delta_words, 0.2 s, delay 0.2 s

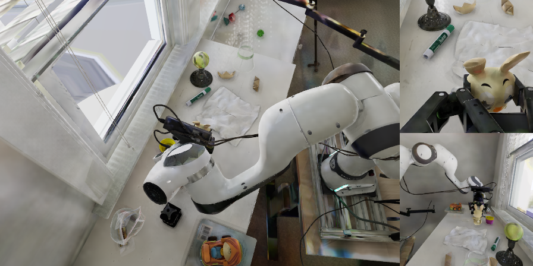R 6 825 429, 34 54 77, 92 1 -40, 49. Camera 915, 0 89 45, 100 0 0

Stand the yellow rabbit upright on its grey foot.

R right 2 down 15 away 1 tipaway 0 close 39
